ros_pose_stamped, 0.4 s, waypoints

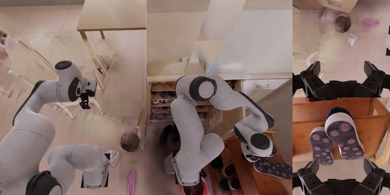R 12 -735 159, -5 -57 -82, 100 -8 0, 85. L 326 303 295, -2 0 -100, -100 2 2, 85. Camera -99 -42 1089, 48 -1 -87, -3 -100 -1
right_pose: {position: {x: 0.0123, y: -0.7346, z: 0.1585}, orientation: {x: 0.699, y: 0.648, z: -0.223, w: 0.204}}
right_gripper: {position: 0.0849}
left_pose: {position: {x: 0.3263, y: 0.3030, z: 0.2946}, orientation: {x: 0.699, y: -0.715, z: -0.007, w: 0.005}}
left_gripper: {position: 0.0850}

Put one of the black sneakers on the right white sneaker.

right_pose: {position: {x: 0.0091, y: -0.7288, z: 0.0584}, orientation: {x: 0.699, y: 0.649, z: -0.222, w: 0.202}}
